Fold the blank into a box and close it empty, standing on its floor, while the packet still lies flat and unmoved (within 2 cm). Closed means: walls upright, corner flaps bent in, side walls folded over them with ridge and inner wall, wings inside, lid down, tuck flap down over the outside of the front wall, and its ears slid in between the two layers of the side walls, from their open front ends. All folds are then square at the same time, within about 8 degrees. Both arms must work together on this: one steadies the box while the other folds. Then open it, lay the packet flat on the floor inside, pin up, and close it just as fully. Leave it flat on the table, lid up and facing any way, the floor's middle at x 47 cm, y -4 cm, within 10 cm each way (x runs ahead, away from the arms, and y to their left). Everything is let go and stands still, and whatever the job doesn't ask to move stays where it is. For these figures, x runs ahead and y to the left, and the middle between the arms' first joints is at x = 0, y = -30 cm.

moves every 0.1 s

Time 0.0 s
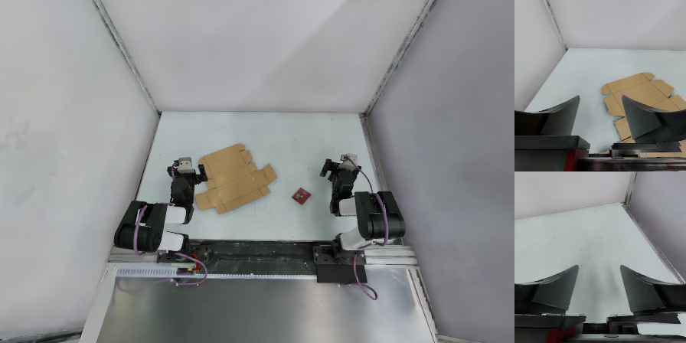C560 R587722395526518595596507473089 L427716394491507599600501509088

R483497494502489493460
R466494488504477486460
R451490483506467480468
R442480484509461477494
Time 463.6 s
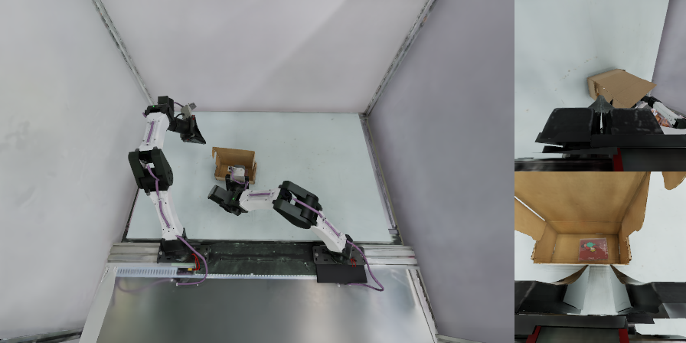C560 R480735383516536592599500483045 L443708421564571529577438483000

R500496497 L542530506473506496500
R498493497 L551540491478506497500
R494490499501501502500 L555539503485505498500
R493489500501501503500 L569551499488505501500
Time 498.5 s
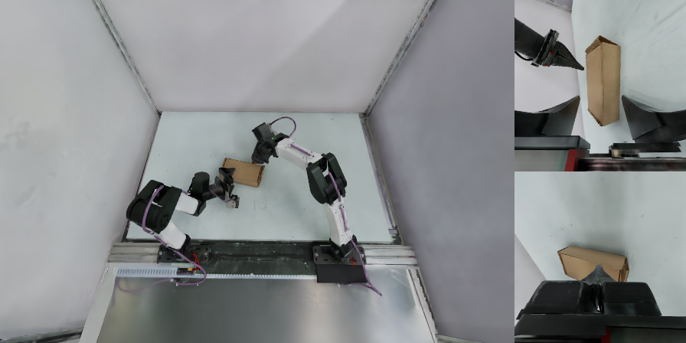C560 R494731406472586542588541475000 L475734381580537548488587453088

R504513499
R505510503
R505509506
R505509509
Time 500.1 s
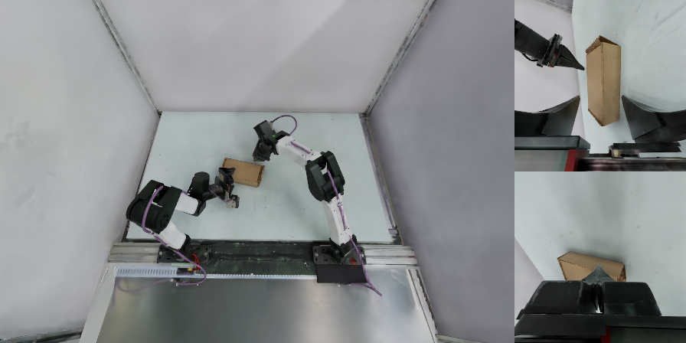C560 R496733411473587542588540474000 L475734381580537548488588453088

R502506499
hold
hold
hold
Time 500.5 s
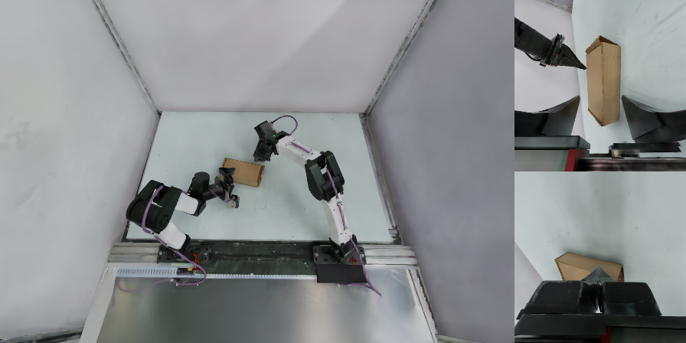C560 R496733411473587541588540474000 L475734381580537548488588453088

hold
R500492499500501500500
R500484499
R497482492
R493480487502501501500
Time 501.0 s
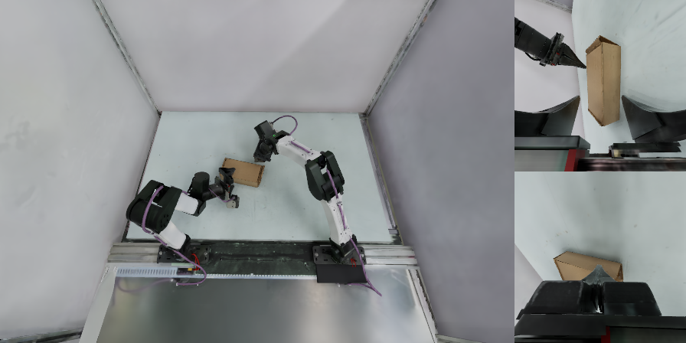C560 R496733410474588540588538473000 L475734381580537548488588453088

R491481485503501502500
R493485486503501502500
R493486490504501502500
R494488496505501503500
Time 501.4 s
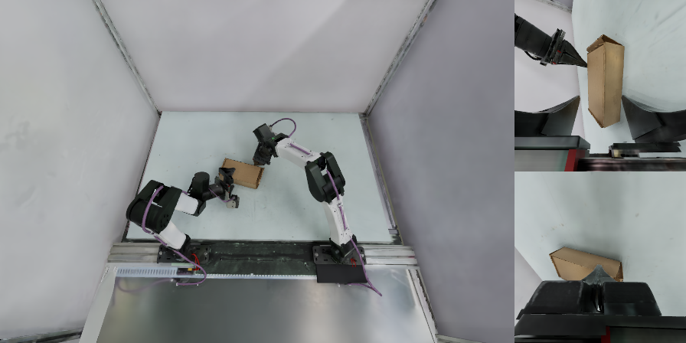C560 R496734406474589538589537474000 L475734381580537548488588453088

R496487499505502502500
R496487500505502502500
R496488500504502502500
R496490499504502502500
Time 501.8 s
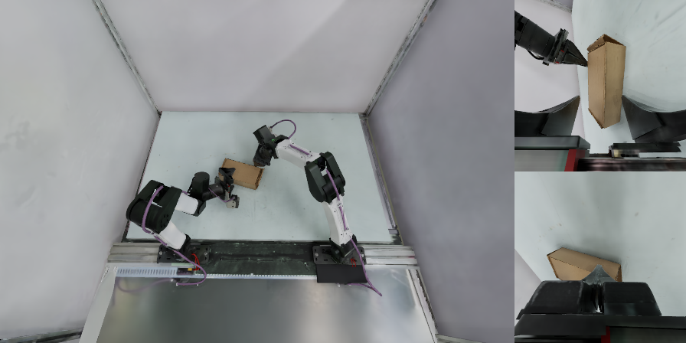C560 R496736405474589538589538474000 L475734381579537548488588453088

R497492499503502502500
R496490499503502502500
R496488500504502502500
R495487500504501502500
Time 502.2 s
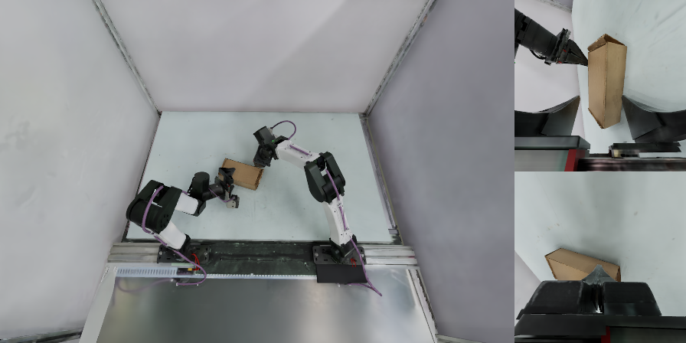C560 R496737405474589538589538473000 L475734381579537548488588453088

R496487500504501502500
R496486500503501502500
R496486500503501501500
R496485500503501501500
